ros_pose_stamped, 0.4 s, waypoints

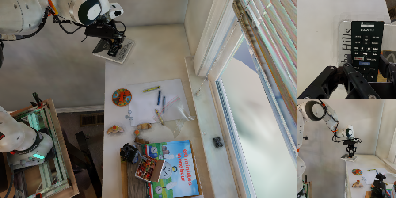R 559 251 66, 12 -11 -99, -72 67 -17, 46. Camera 405 -465 850, 20 41 -89, 90 -43 1
pose: {position: {x: 0.5594, y: 0.2514, z: 0.0659}, orientation: {x: -0.396, y: 0.914, z: -0.077, w: 0.033}}
gripper: {position: 0.0457}

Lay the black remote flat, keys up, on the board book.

pose: {position: {x: 0.5698, y: 0.2736, z: 0.0531}, orientation: {x: -0.367, y: 0.926, z: -0.083, w: 0.032}}
gripper: {position: 0.0057}
